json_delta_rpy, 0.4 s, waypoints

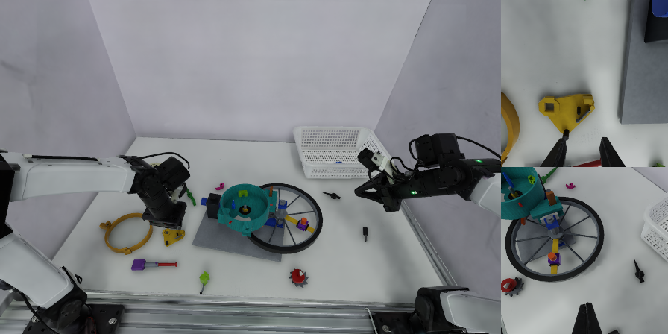R 256 -279 212, 42 62 -66, 83 -56 0, 0. L 237 228 70, 16 -7 -98, -17 -98 4, 24. Camera -174 11 666, 75 0 -66, 2 -100 2

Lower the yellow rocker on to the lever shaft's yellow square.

{"left": {"position": {"x": 0.4, "y": 4.3, "z": -2.9}, "rotation": {"roll": 1.9, "pitch": -1.0, "yaw": 0.8}, "grip": 0.24}}
